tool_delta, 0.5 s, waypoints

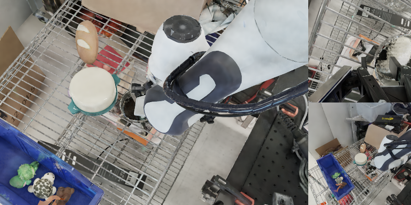R 0 846 383, -15 99 0, -99 -15 6, 42. Camera 866, 0 91 42, 100 0 0

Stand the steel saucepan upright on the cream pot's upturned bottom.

R499499499500500500458
